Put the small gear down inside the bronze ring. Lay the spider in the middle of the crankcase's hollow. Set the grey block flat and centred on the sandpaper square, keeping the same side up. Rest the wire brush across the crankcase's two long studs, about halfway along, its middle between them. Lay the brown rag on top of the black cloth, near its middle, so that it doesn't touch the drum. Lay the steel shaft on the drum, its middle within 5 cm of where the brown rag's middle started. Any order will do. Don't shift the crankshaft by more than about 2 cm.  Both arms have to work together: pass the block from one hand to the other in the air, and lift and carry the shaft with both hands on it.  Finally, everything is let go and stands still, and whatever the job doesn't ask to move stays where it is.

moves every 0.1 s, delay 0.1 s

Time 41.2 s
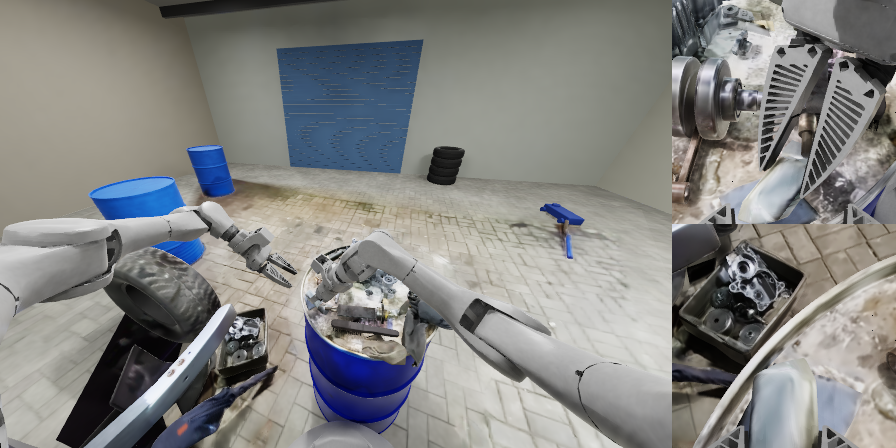C531 R479661375459585533564500577034e567594293 L461636378569572495493500400054e406538307 E500530

R499504503e508493507
R499505503e510492508 L499502499
R504502510 L498502499
R503502507
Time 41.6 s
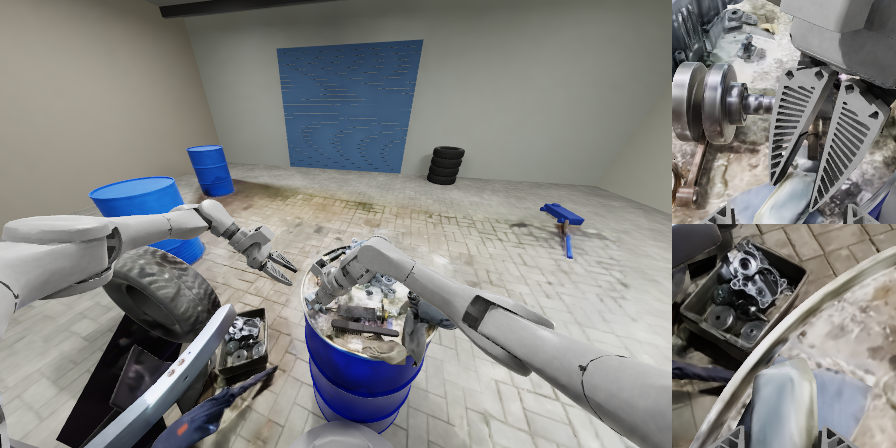C531 R479664375459585533564500577034e570593294 L460636378569573495493500400054e406537308 E500530

R500501503500500500523 Le504496503
R500500502500500500523e502496504 Le504496503
R500499502501500500516 L501496503
R501497504
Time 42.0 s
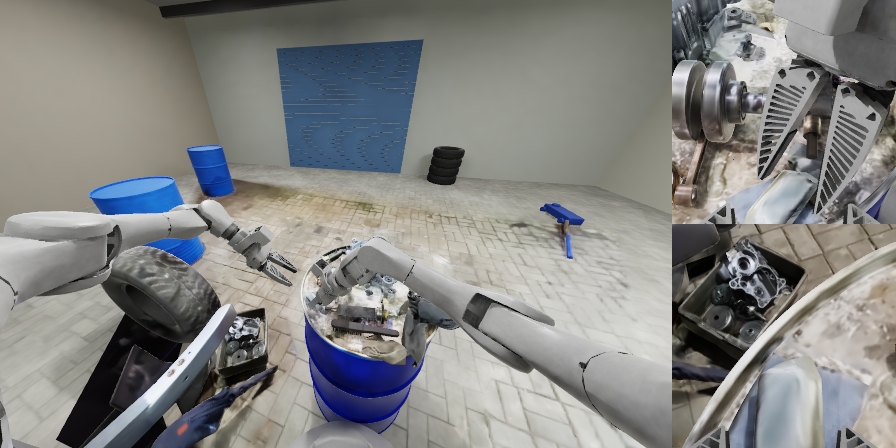C531 R479665375459585533564501577054e570592295 L461636378569572495493500400054e407536308 E500530

R501497503 L500502499
R500498502
R500499502
R503494500
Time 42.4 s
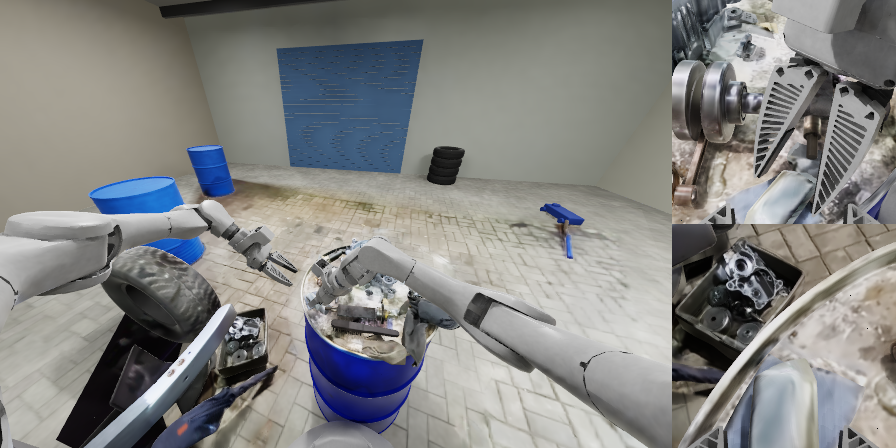C531 R479664375459585534564500577055e571592295 L461636378569573495493500400054e407536308 E500530

R505489497500500499500
R507488495
R507490493e514492506
R507491493500499499500e517490508
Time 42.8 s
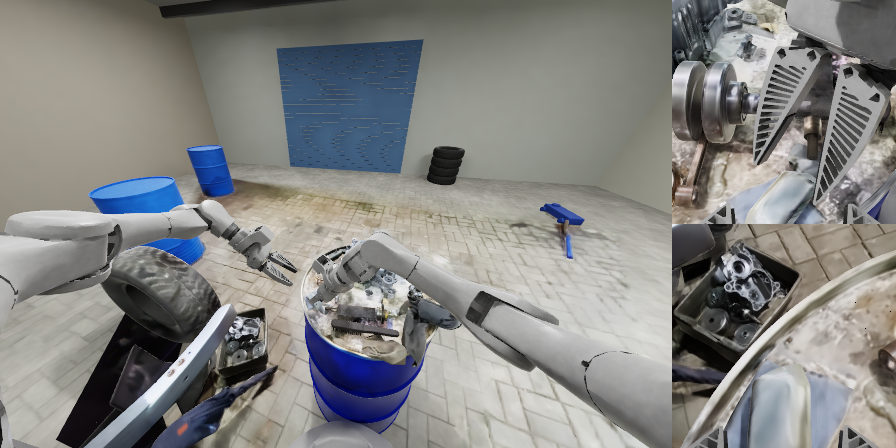C531 R480660372459585532563501577055e572591296 L461636378569572495493500400054e407536308 E500530

R509488503
R506490501
R505493497 Le505496504
R505494497e514488507 Le506495504
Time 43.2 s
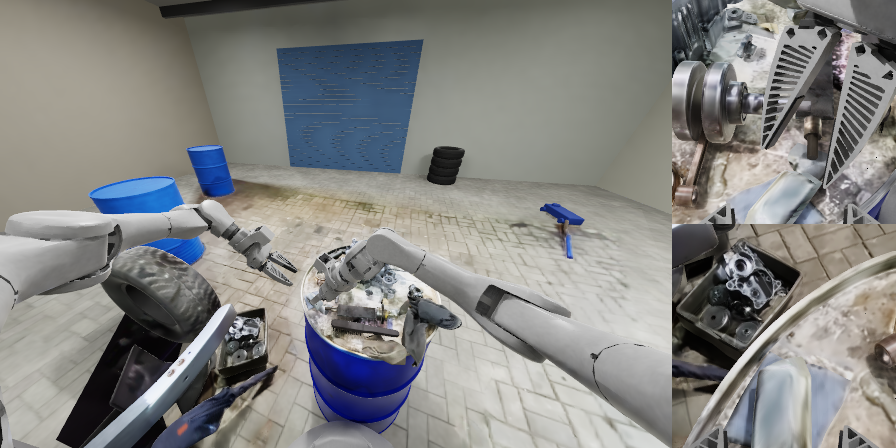C531 R483656373460585534563499577055e577588298 L461637377569572494493499400054e407536309 E500530

R504495496500497498500e515483512 L501495504
R507490506503496496500
R503490502503495496500 L498503498
R503495497502495496500 L498502498
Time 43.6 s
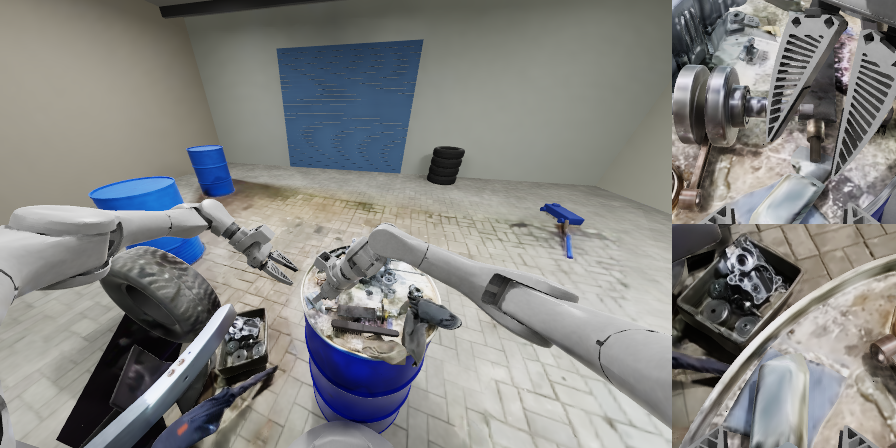C531 R484654372461586533560496580055e580584301 L461635378569572495493501400054e408535309 E500530

R503496497502495496500e509481512
R503497497501496496500e510479513
R503490508503498498500
R502493505502498498495 Le505497504
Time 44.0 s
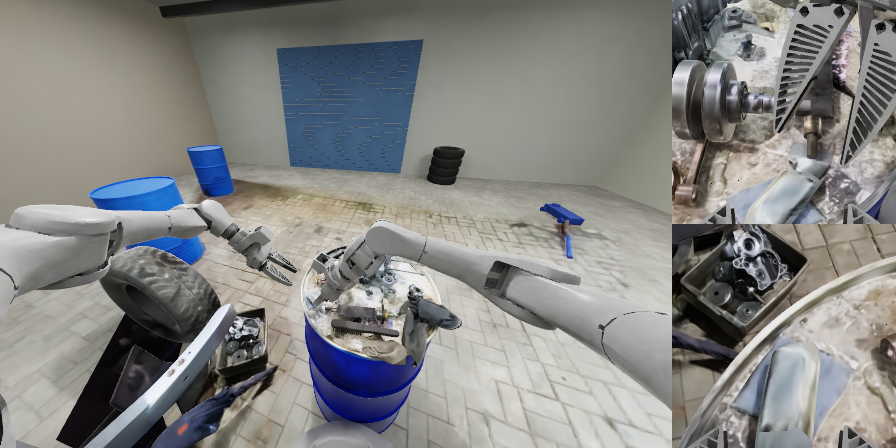C531 R485653370464587533555492583055e582579304 L461636378569573495493500400054e409535309 E500530

R502498499501498498495 Le506497504
R502498498501497498500e506484508 L501496504
R502499497501497498500e507481510
R501491506502498499500 L498502498
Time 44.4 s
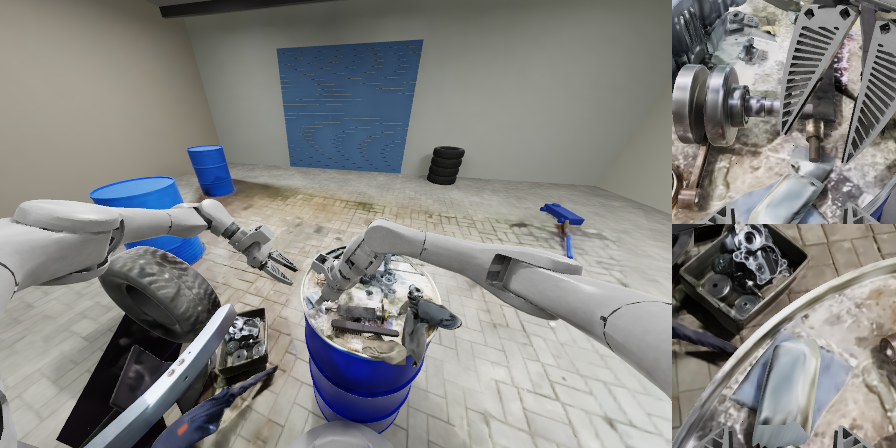C531 R486653369465588532551489585050e583575306 L461635378569572495493500400054e410534310 E500530

R501494503502498498500 L499502498
R501498499
R502499498501498498500e502487506
R502499498500497497500e503484508
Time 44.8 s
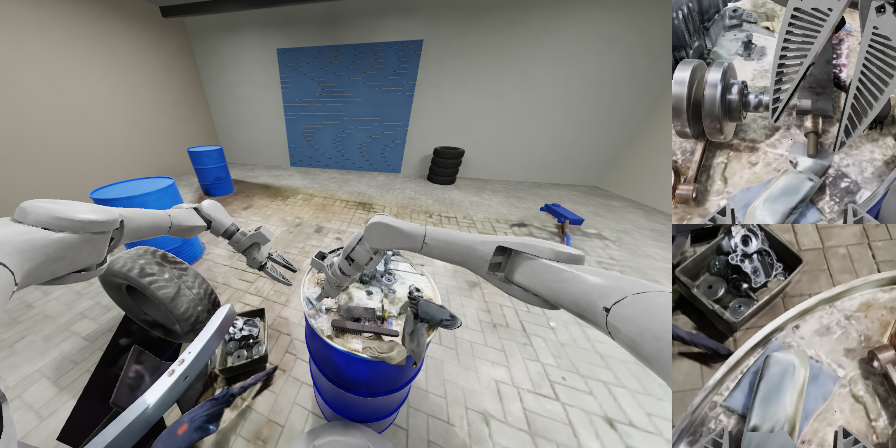C531 R486652369467588533548486586050e584571309 L461636378569573495493500400054e410534310 E500530

R501493504502498498500
R500495501 Le505498503
R502499497500498498500 Le506498504
R503499498500498497500e502486506 L500497503
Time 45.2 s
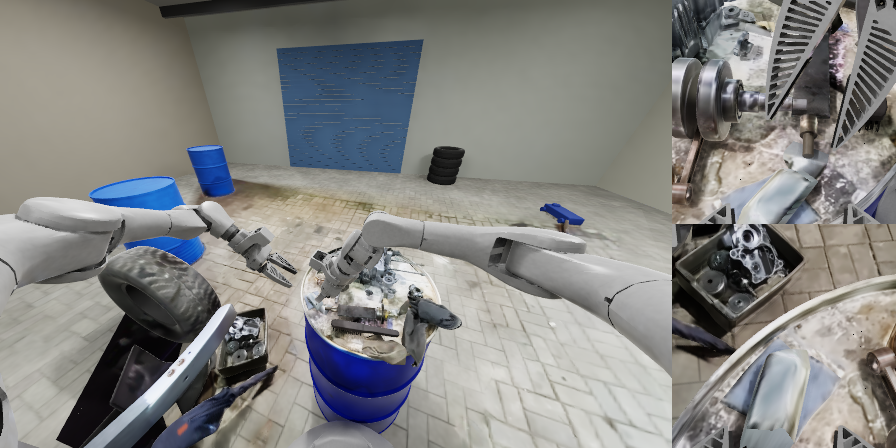C531 R486649371467588534546484587050e584567311 L461636378569572495493500400054e410533311 E500530

R502500497e503488505
R499495504 L498502500
R499498502 L498502499
L500501498
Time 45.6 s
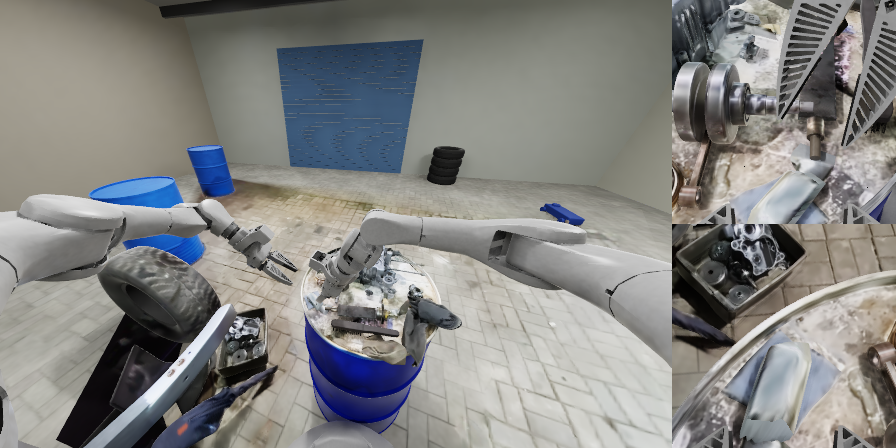C531 R487649370469589533545483588050e584564312 L460636378569573495493500400054e411533311 E500530

hold
hold
hold
hold
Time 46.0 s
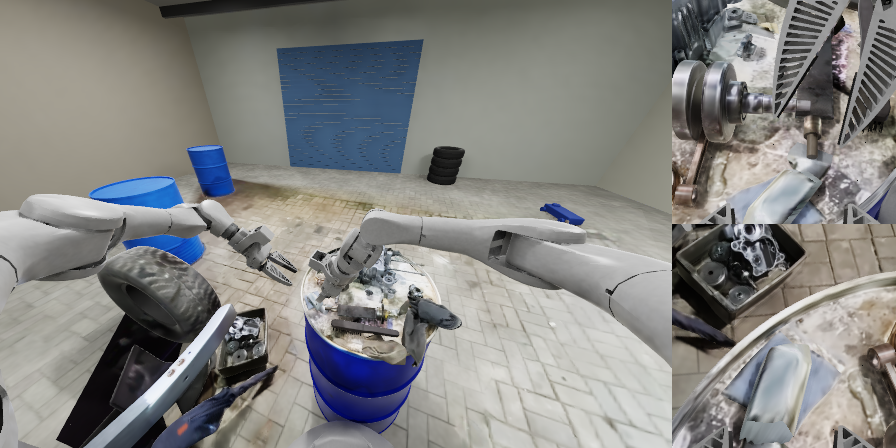C531 R487649370469589533545483588050e585564311 L461636378569573495493500400054e411533311 E500530

R503501501500500501500e505501498
R512501505500500502500e514502494
R524502510500501503500e524504488
R537501514499502504500e533506482
R550502515499501504500e540505476
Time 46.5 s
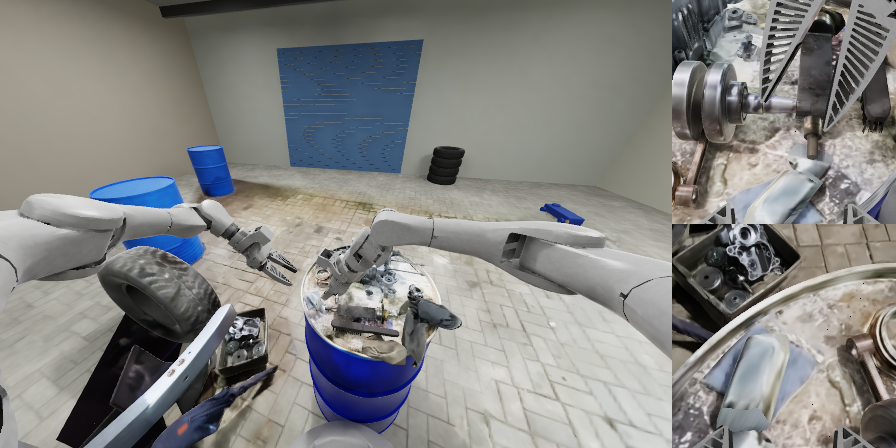C531 R495649374465587534546484587050e593565308 L461636378569573495493500400054e411533311 E500530

R562503513e544504471
R570503508e545501467
R574504502500501499500e543499464
R574503497500500497500e538497464
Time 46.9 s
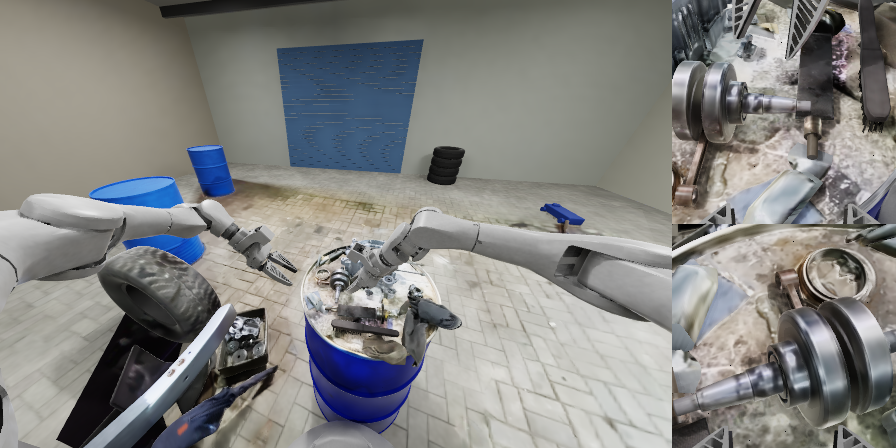C531 R517648379464587534546485587050e606566299 L461636378569572495493500400054e411533311 E500530

R567503493499500496500e531495468
R553503492499500496500e522495475
R533502493e513496484
R514501496e506498493
